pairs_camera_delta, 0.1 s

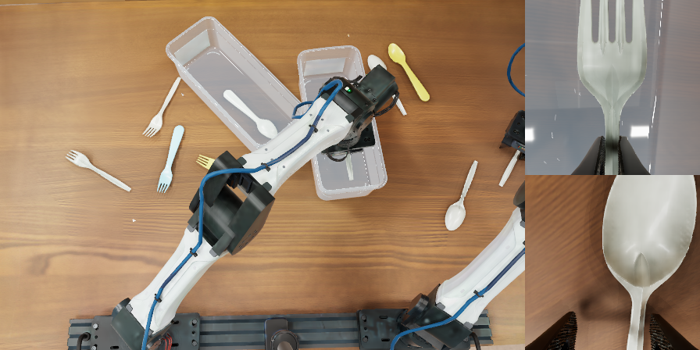R 535 -52 948, -1 30 95, 83 53 -15, 43. L 173 -61 921, 17 19 97, 98 -16 -14, 8. Camera 903, 0 -31 -95

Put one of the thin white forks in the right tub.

R: position x=+2 y=+11 z=+4 rotation rx=-1.4 ry=+0.2 rz=+0.4 grip=+1 | L: position x=-2 y=+2 z=+5 rotation rx=+0.4 ry=-1.1 rz=-0.1 grip=-8
